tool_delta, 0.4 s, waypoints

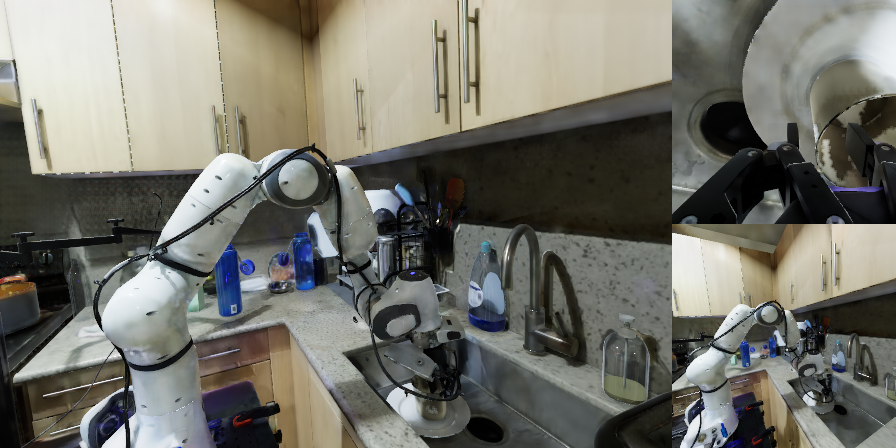R 238 547 795, 21 97 15, -60 0 80, 36. Camera 632, -1 11 99, 100 6 0

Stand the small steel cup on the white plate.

R499501434500500500542
